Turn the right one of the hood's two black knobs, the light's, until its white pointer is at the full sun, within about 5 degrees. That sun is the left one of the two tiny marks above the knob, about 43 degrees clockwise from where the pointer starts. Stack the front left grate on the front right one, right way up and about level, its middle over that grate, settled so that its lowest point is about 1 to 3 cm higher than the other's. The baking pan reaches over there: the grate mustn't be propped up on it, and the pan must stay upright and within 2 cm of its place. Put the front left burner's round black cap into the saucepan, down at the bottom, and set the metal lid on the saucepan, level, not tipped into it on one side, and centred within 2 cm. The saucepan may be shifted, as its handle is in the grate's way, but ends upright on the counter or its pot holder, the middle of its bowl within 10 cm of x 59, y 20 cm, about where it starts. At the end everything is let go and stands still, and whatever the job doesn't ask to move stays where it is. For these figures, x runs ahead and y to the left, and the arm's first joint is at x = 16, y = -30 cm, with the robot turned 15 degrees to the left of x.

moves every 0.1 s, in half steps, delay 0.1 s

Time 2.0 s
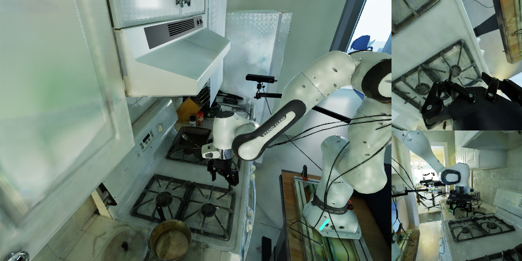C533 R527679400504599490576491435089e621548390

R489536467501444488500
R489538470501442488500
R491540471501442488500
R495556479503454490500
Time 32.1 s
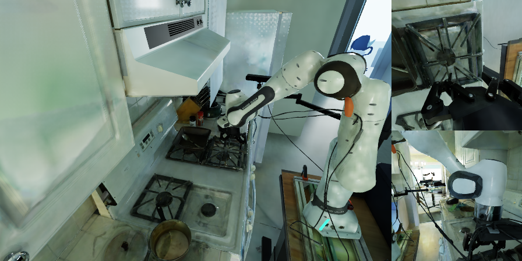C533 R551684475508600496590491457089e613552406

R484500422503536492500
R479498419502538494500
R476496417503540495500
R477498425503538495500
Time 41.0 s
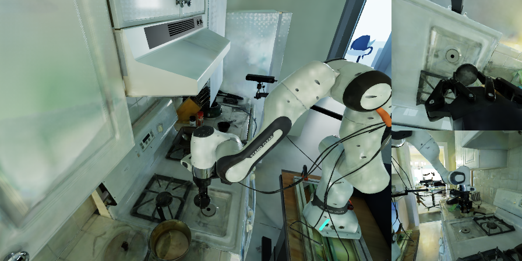C533 R502680381499600499507499400069e604554385

R428516442
R427516441
R424514438
R416512428
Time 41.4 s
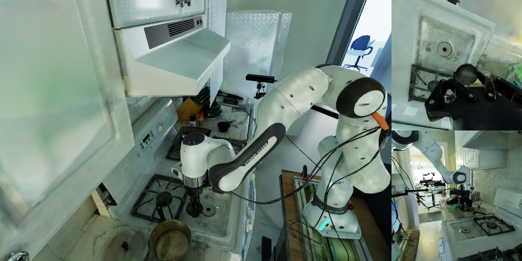C533 R495681373500600500507500400069e598557382

R430512440
R428516436
R429520437
R429520437
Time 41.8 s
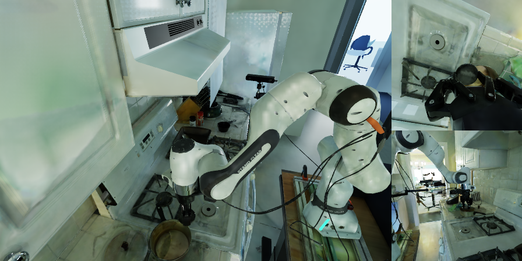C533 R488681366500600500507500400069e593560380

R432520440
R446518455
R452518461
R457518467
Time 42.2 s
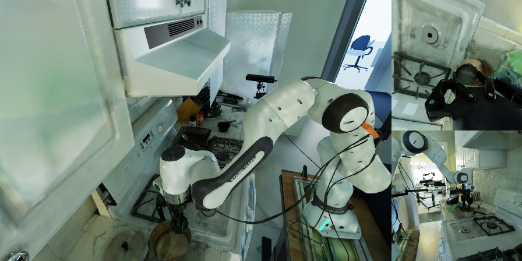C533 R481682358500600500507500400069e587565377

R460518467
R463518466
R466516468
R469516471
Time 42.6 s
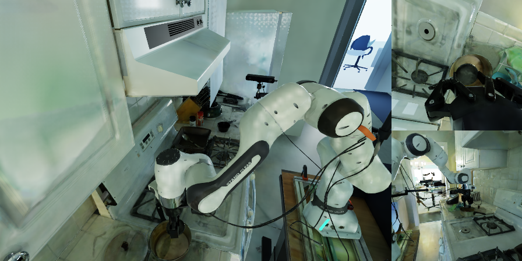C533 R479683356500600500507500400069e585567376

R468516472
R470516474
R473514476
R476514478
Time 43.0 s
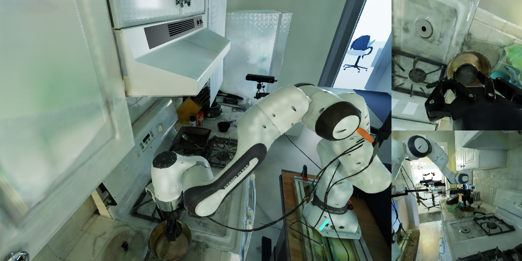C533 R477684354500600500507500400069e583569375

R479514481
R483512483
R484512484
R484512484
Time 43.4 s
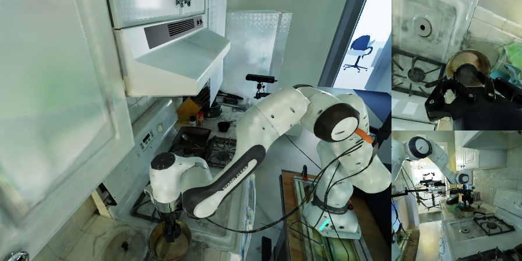C533 R476684353500600500507500400069e582570375

R484512484
R485510487
R489508492
R492504497
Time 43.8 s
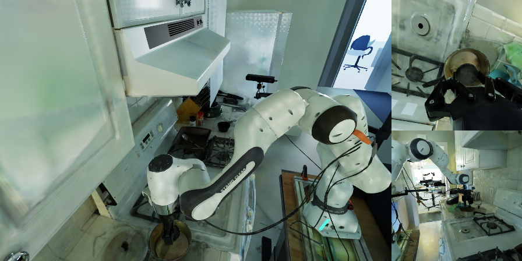C533 R475685352501600500507500400069e581571374

hold
hold
R504496501
R504498501
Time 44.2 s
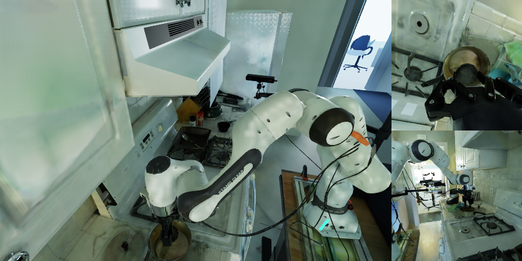C533 R473686351501600500507500400069e580572374

R504498501
R504498501
R504498501
R504498501
R504498501
R504498501
R504498501
R504498501
R504498501
R504498501
R504498501
R504498501
R504500501
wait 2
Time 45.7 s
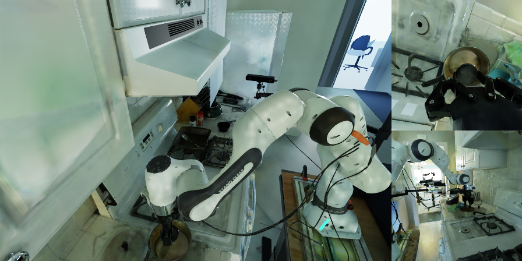C533 R474685351501600500507500400069e580572374

hold
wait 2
R500530497
R499554494
R497560493
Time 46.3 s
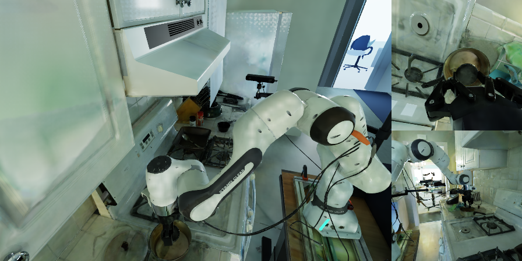C533 R475686352502600500507500400069e580572374

R490568493
R485566494
R482562494
R482554494498502506490
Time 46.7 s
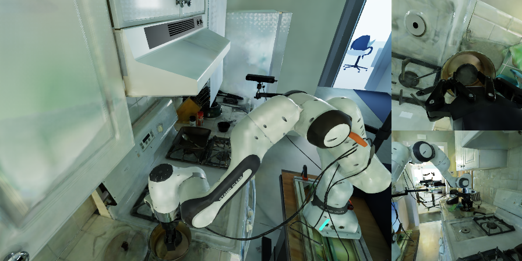C533 R477694351503600500508500400069e578574374

R482546494498502506490
R482538494
R482534494
R482532494
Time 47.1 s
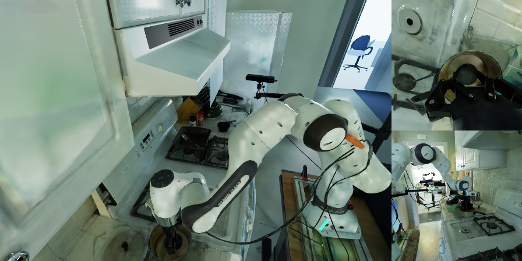C533 R477700351502600500507500400069e577576373

R482532494
R482534494
R482528494
R482524494
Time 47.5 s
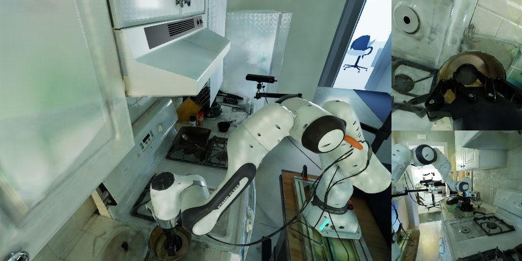C533 R477702351502600500507500400068e576577373

R481518496
R481516496
R485512497
R488510496
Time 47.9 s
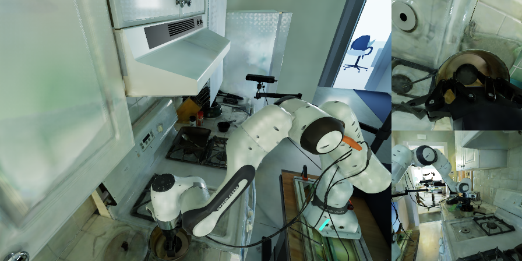C533 R476704351501600500507500400068e575578373

R491504496
R492500497
R494500498
hold
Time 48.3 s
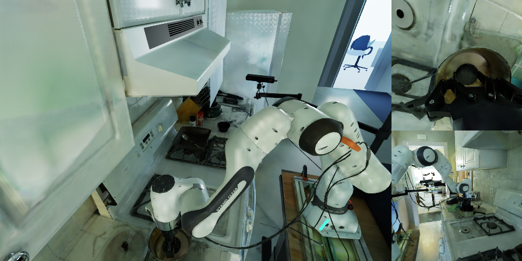C533 R475704351500600499507499400068e575579373

hold
hold
hold
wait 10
R503500500501498498514
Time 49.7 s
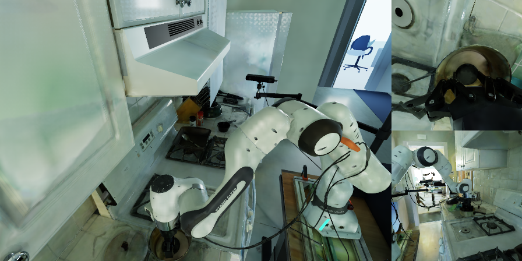C533 R474704351500600499507499400068e574579373

R503500500501498498510
R503500500501498498510
hold
hold
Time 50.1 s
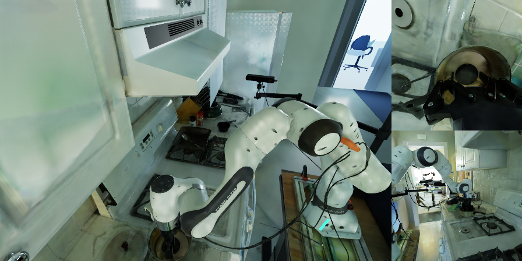C533 R474704351500600499507499400078e574579373

hold
hold
hold
hold
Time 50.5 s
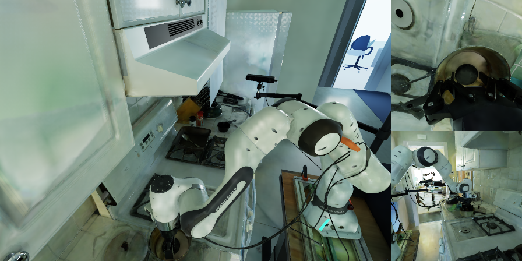C533 R474704350501600499507499400078e574579373

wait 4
R498460503501500506500
R498418503500500510500
R496380502501500516500
R499356504501500520500
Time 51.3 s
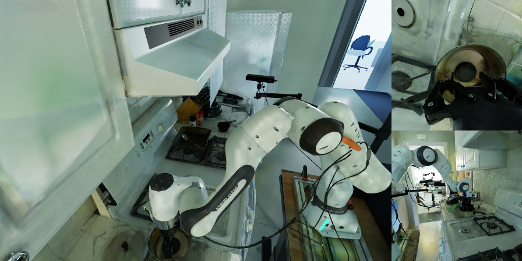C533 R472700350498600499507499400078e576578373

R483382507501502523500
R465418507503502524500
R457458509501502523500
R437488506501502526500
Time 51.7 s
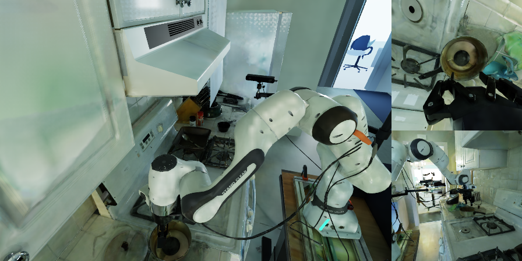C533 R466682349487599497508499400078e581571374

R417500503500504527500
R408504498500504527500
R397508496500504527500
R389508495501504530500
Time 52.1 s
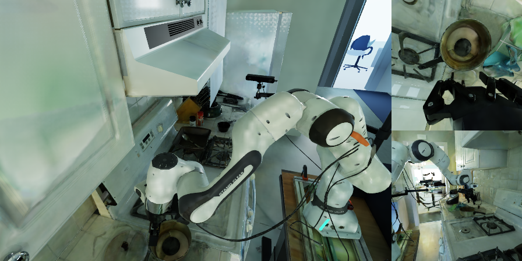C533 R458681349478597497509499400078e579573374

R391508494501504530500
R391514494500504527500
R399518494500504524500
R406520494499504522500
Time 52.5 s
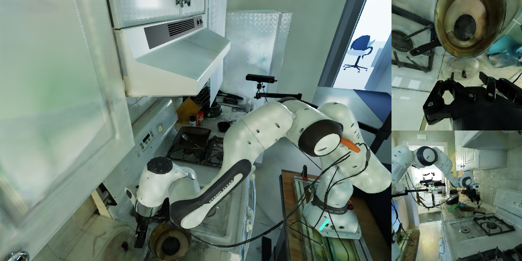C533 R445682348467594496509499400078e574580373

R417518495499504522500
R433522497500504517500
R447524499500506514500
R457522499499506512500
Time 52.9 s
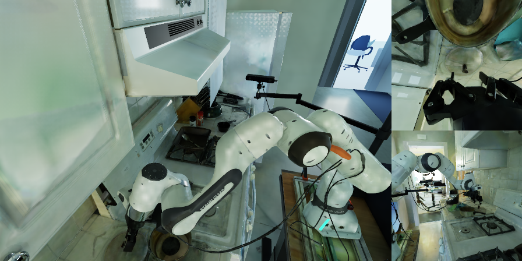C533 R436686347461592496509500400078e569588372

R463518501500506510500
R467514501500504510500
R470512501499504509500
R473512503500504507500
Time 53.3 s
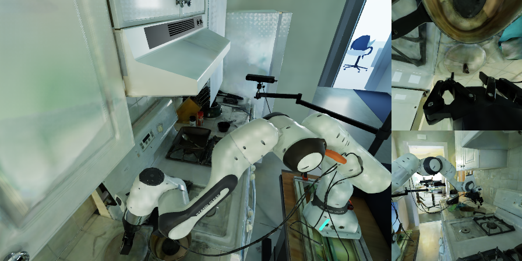C533 R432689347460592496509500400078e567592371

R476512503500504507500
R478510504500504507500
R479508505500504507500
R482504504500506507500
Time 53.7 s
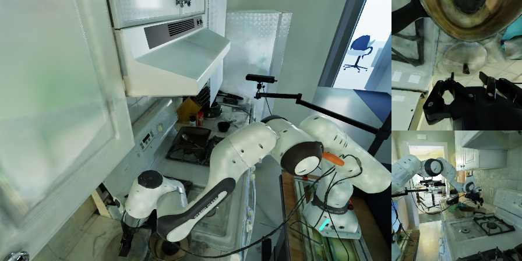C533 R431691347460591496509500400078e566595371

R484500506500506507500
R487498505500506507500
R487498505500504507500
R488498506500504507500
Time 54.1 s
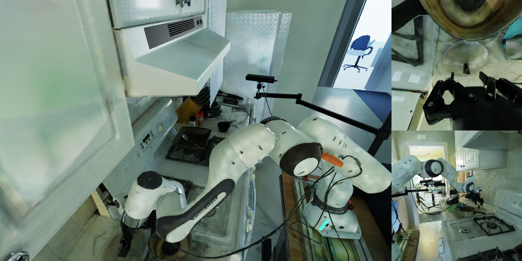C533 R430691347459591496509500400078e565596371

R489500505499504504500
R493500503
R496500502
hold
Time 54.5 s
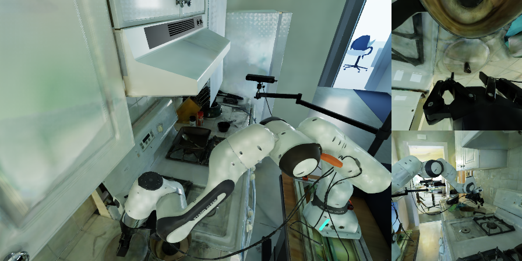C533 R429691347457590497507500400078e565596371

hold
hold
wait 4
R506518495500500500460
R510534490500500500460
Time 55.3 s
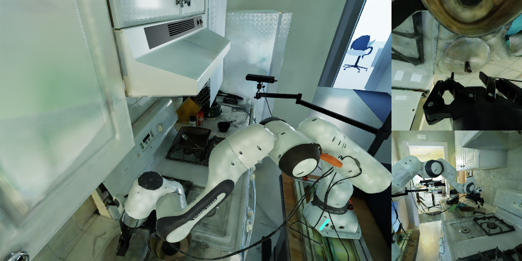C533 R429691347457590497507500400077e565596371

R510532490500500500460
R510524490500500500460
R507510493500500500460
R506500495500500500460
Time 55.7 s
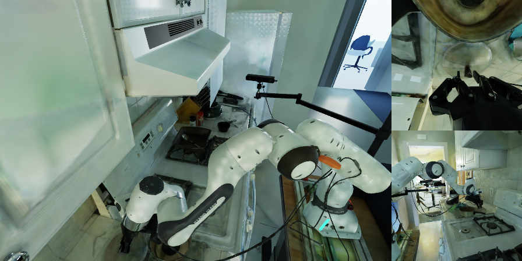C533 R429696347457590497507500400041e564598370

R505496496500500500464
R506496495500500500474
R505498496500500500479
R507498497500500500480
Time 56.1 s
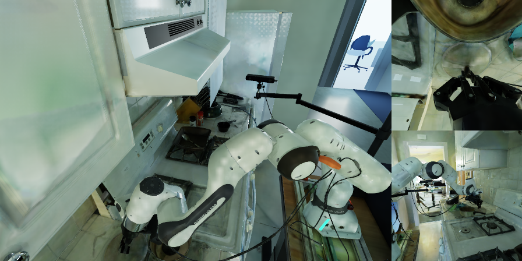C533 R429696346457590497507500400021e564598370

R501474498500500500480
R494450501
R494412501
R496380502
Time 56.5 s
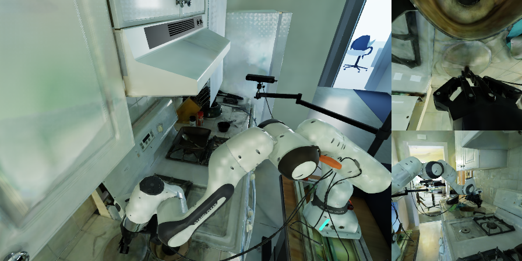C533 R428693346456590497507500400021e565597370

R521368505500500497490
R546366508
R580406512500500497490
R610448514500498497490
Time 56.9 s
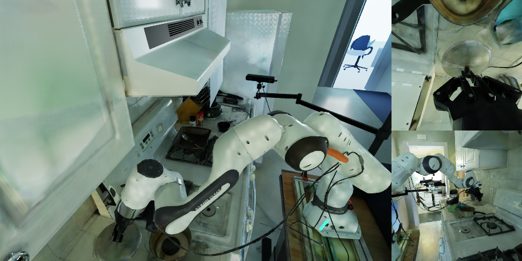C533 R428672346453588496507499400021e570587371

R622480515501498498490
R628496517499500502490
R631498519
R627496521498500503490
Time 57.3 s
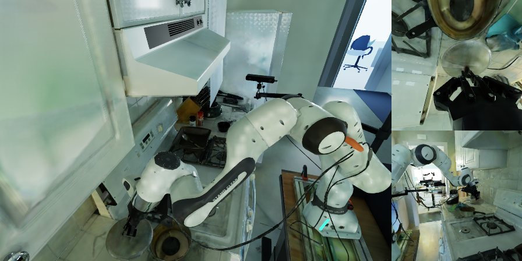C533 R439670346452587495507499400021e577576372

R626492523
R619492523499500504490
R608492520
R593492517
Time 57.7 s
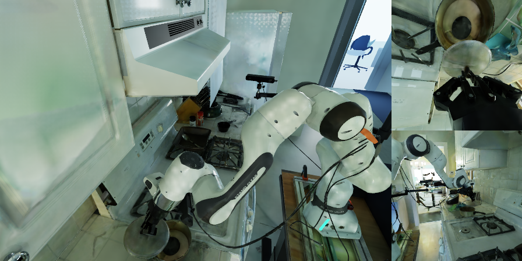C533 R454671348450586494508498400021e586567374

R578492514
R562492512
R551492511
R541492512
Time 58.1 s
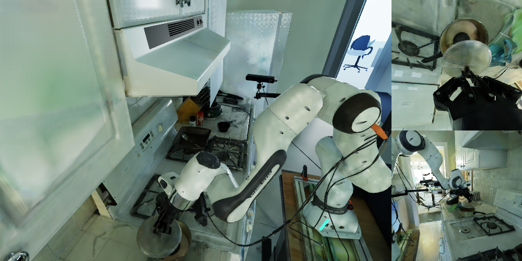C533 R464672349450586494508498400021e592562374

R532492510
R527492510
R527490510
R526490509
